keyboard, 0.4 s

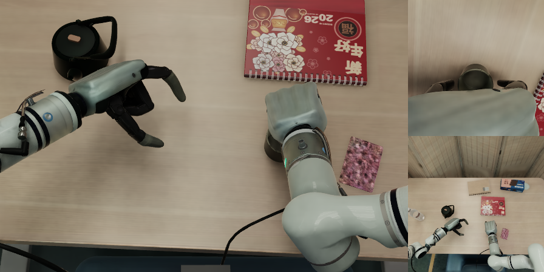R 135 813 371, -9 100 -1, -17 0 98, 72, tips -16 78 135, -24 139 146, -29 68 88, -42 76 75, -56 79 64. L -46 739 369, 79 53 -31, 37 0 93, 70, tips -12 79 135, 1 139 148, 13 72 90, 29 79 81, 45 83 69. Camera 847, 1 91 42, 100 -1 0

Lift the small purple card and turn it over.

R> d17 r32 s4 q10 l1 z8 L> x3
